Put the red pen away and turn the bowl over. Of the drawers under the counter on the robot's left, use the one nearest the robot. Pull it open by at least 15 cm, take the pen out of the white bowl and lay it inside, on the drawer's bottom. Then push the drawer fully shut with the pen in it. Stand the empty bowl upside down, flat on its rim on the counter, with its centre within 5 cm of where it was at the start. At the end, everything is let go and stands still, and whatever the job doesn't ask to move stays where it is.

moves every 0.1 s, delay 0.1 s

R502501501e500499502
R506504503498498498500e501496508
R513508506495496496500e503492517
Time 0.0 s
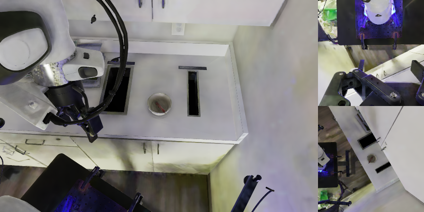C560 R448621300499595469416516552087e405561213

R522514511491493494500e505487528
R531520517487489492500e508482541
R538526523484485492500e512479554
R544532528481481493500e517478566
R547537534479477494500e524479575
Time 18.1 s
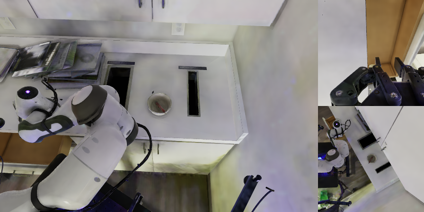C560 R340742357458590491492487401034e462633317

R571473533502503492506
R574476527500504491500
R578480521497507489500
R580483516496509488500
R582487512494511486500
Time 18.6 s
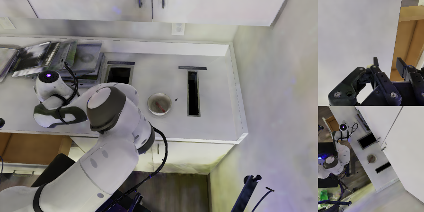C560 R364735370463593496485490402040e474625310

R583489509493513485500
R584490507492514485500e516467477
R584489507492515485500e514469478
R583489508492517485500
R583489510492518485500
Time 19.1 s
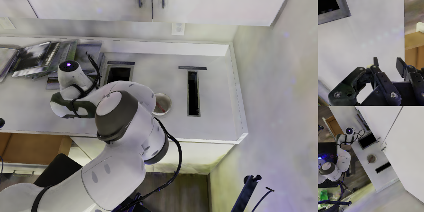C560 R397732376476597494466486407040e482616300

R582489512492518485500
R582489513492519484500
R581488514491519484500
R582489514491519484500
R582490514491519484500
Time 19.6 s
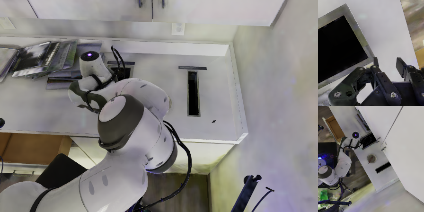C560 R425730380488599491448486416040e486611295

R583490514492519484500e493487502
R583490514492519485500e493491504
R582490514492519486500
R581491514492520486500
R581491514491520486500
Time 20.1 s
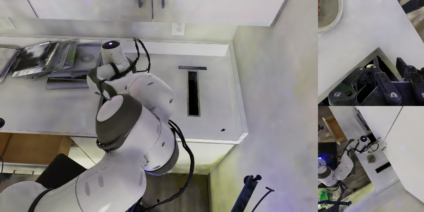C560 R455728386501599484430489430040e486609294

R579491515491519486500
R577490517491519486500
R568490517492517487500
R561492516493516489500
R544495513494514492500
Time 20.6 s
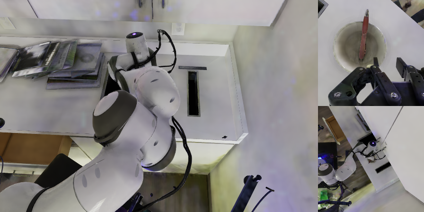C560 R486725390512596476416497446040e484610297

R532499510494511494500
R516502506495508497500
R506503503496506498500
R500503501497504499500
R498501499497504500500
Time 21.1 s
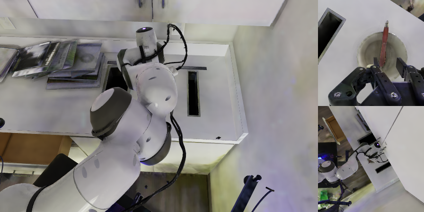C560 R497724394516595472412501453040e481614302

R498501498497503500500
R498500497497503500500
R498501498497503499500
R498501499
hold
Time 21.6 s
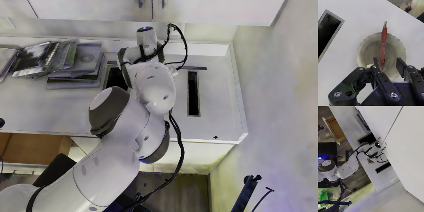C560 R497724393515594470411500455040e480614303

hold
hold
hold
hold
hold
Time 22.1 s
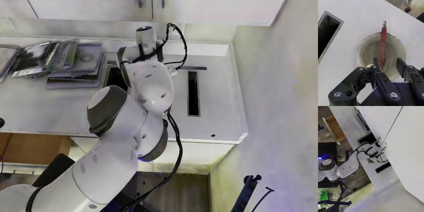C560 R497724393516594468410500456040e479615304

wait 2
R505518493e506506497
R512552480e513519493
R514568474e516525491
R511559480e515522492
R505537490503498501500
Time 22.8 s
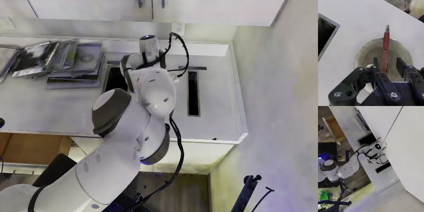C560 R500735387515593466410499457040e480619303

R500513500504498500500
R499499506504497499500
R499495507504497498500
R500495506503497498500
R500496503503498498500
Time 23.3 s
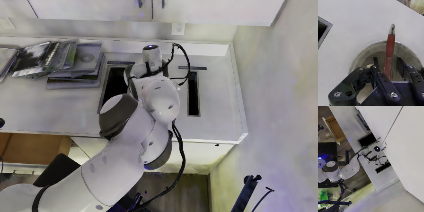C560 R500742386514594468410498457040e482623302

R500497500
R500498498
R501499497
R501500498
hold
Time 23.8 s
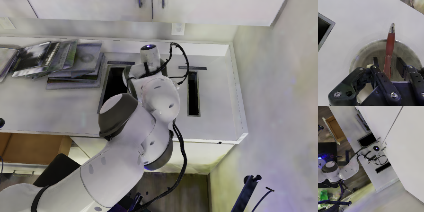C560 R500741386516594469410500456040e483621301

hold
hold
hold
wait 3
R500501501499500500460
R500501501499500500460
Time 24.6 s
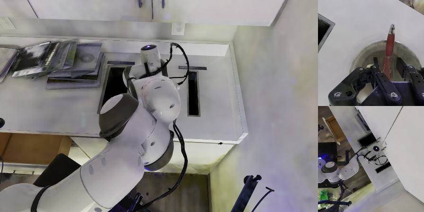C560 R500741386515594470410500456038e483621301

R500501501499500500463
R500501501499500500472
R500501501499500500482
R500501501499500500487
R501501501499500500488
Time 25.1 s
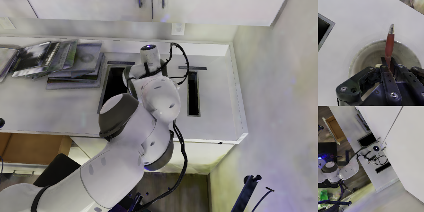C560 R500741386515594470410500456012e483621301

R501501500499500500487
hold
R501501499
hold
hold
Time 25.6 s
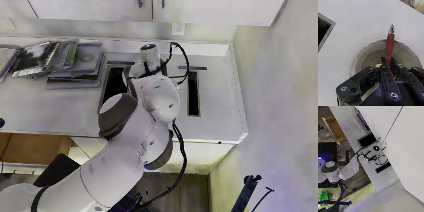C560 R500741386516594469410500456012e483621301

R500487499501497501490
R500472499502495501490
R500459500506488502490
R500448498510481502490
R499445494512476501490
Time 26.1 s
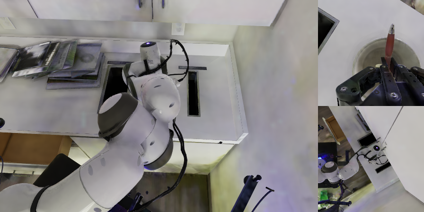C560 R501735389516595473414501450012e484617299

R497446489514474501490
R477457481512475502490
R457466476511477503490
R436479471508480504490
R424487469506483504490
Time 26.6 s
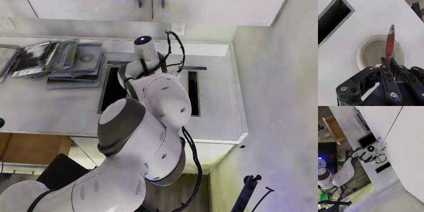C560 R493721388517598491429506429012e488604288

R419492468505485504490
R420493468505487504490
R421493469506489504490
R423492469506490504490
R424493470505491504490
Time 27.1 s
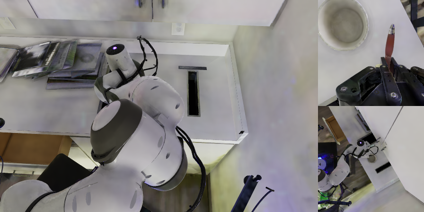C560 R465722382511599496441503419012e488599284

R424493472505493504490
R424494475504495505490
R423496478504497506490
R422498482503500507490
R420500485502503508490
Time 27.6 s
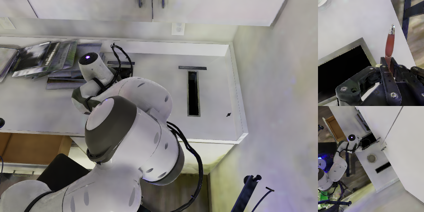C560 R437723374503600498448500415012e486598287

R418503487501505510490
R416504489500507512490
R416506490499509513490
R416506491498510514490
R416507492498511514490
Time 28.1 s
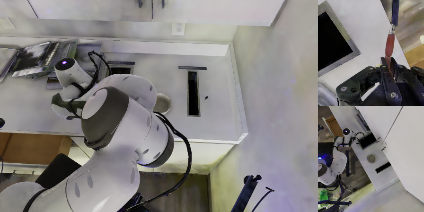C560 R404726370491600496443492418012e480603297

R417508494497511514490
R417508495497511514490
R416508496497511514490
R417508493498510513490
R418508490498510513490
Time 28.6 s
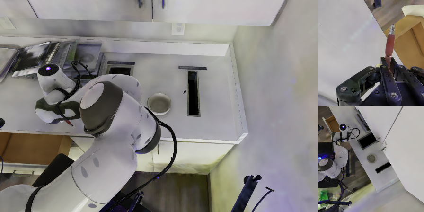C560 R378731367478597493437481424012e474612306

R421509483499509511490
R424510479499508510490
R428511472500507508490
R430511467501506507490
R433510462501506506490
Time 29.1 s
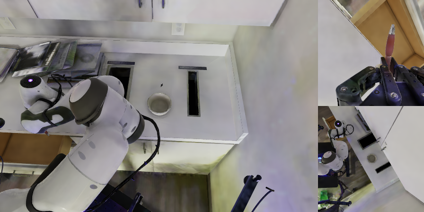C560 R349737358468594491434471431012e463622316

R435510459501505505490
R441518464503504501490
R445527470505504498490
R459536487508503494490
R470542500509502491490
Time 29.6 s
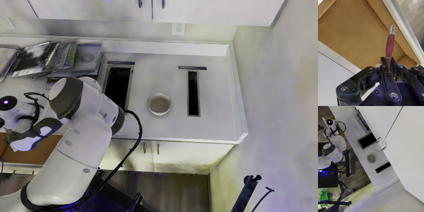C560 R329748343469595494432473432012e446628323

R482535509509502492490
R489526512508502493490
R493511510505502496490
R496501507503502499490
R497494505
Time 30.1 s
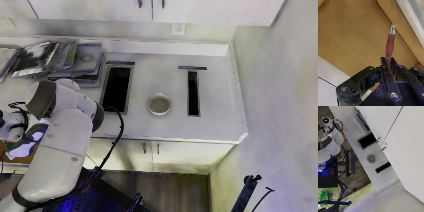C560 R323762344480598501429487430012e430633326

R498492503
R498492500
R498492499
R498492498
R498492498
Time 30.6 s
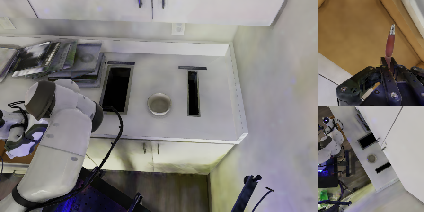C560 R323762345481598503428488431012e430633326

R498492497
R500493498
R501495499
R502496500
R502498500
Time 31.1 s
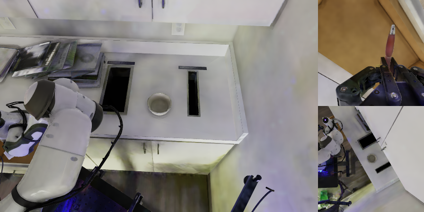C560 R322760344480598503428487431012e430632326

hold
hold
hold
R497509501501499499490e496509500
R490528504502499498490e488529500
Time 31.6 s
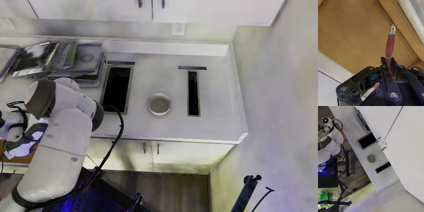C560 R322760344479598503428487431012e430633326

R484555505504499495490e478555497
R481583504505500492490e467579491
R482599498505501490490e462591485
R485591494503502491490e465582483
R490567494501503494490e475561485
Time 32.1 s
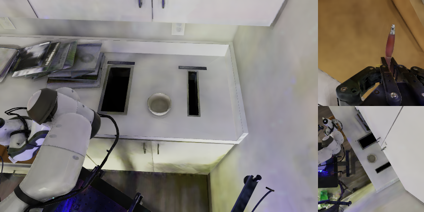C560 R319776346485598510430497429012e425644325

R495541499500503496490
R499522505500503497490
R501512507500502497490
R500509505500501497490
R500509501499501497490
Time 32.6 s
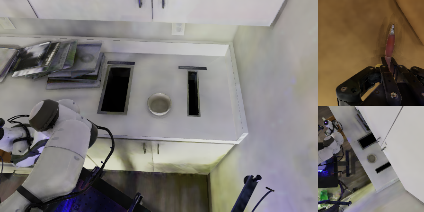C560 R318787345487599511428499430012e420656323

R500509498
R499509496
R499506497
R500503499
hold
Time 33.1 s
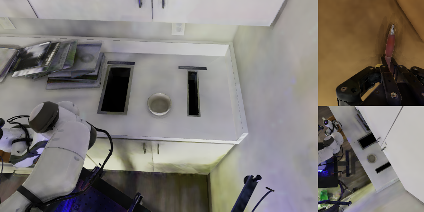C560 R317790344490599511428500431012e419658322

hold
R501498500
R501498499
R501499499
R502499499
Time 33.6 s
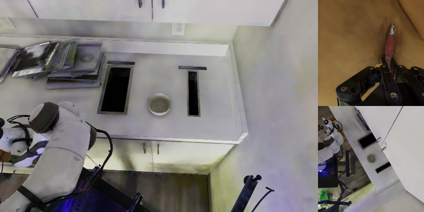C560 R317790345490599510428500431012e419659322

R502499499
R501499500
R501499500
R501499500
R501499500501500500515
R501499500501500500515
R501499500501500500515
